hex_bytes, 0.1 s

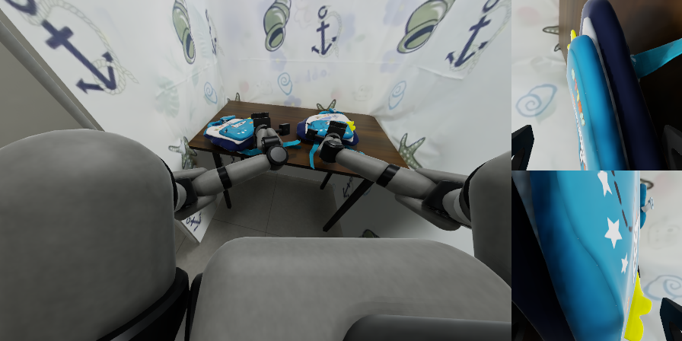R 364 373 586, 44 30 84, 14 -95 27, 89. L 11 329 561, -19 40 90, 9 92 -39, 89. Base. Camera 426, 0 72 69, 100 0 0

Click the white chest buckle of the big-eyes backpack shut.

7FF7EE85D8117FE7FA0137F36F87B681F8B3844007800800800
